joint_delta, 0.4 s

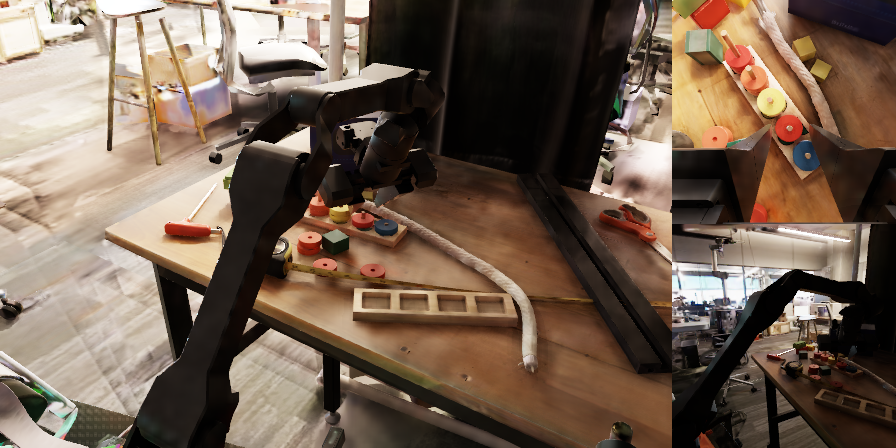R joints -5 131 122 -65 -24 -54, 508 27 50, 28 38 -88, 79 -61 0, 43. Camera -299 -334 519, 77 40 -50, 46 -89 0

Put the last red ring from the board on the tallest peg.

R503499499502501504499
